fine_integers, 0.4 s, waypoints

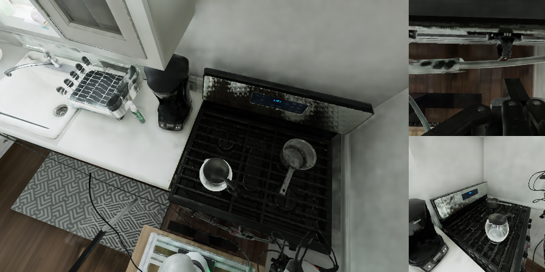R 156 -318 80, 36 1 -93, 2 -100 -1, 2. Camera 248 16 902, 38 12 -92, 29 -96 -1
15615,-31815,8000,-30772,-313,-5781,169

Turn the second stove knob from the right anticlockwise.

17827,-35536,1312,-30917,145,-5442,120
